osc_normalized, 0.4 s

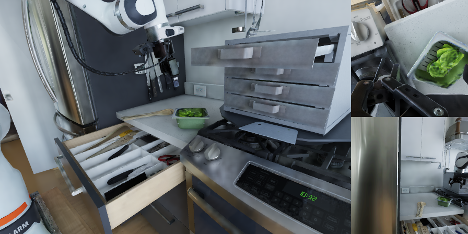R 563 14 219, 18 -8 -98, 44 90 1, 88. Camera 60 -500 339, 66 67 -33, 69 -72 -7

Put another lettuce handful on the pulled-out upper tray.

[0.202, 0.102, -0.185, -0.013, -0.027, -0.114, -1.00]
